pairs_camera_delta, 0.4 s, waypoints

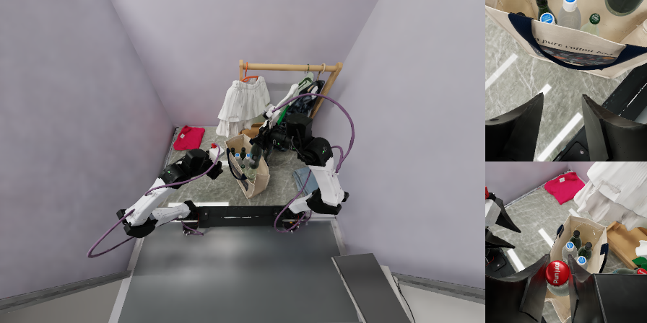R 59 -102 607, -76 -35 55, 61 -67 42, 25. L -124 29 736, 58 -20 79, 70 62 -35, 50. Camera 957, 2 -51 -86

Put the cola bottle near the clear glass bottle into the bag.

R: position x=-27 y=+25 z=+37 rotation rx=-5.9 ry=+6.3 rz=-4.6 grip=-25 | L: position x=-1 y=+0 z=+0 rotation rx=+0.1 ry=-0.1 rz=-0.3 grip=-1
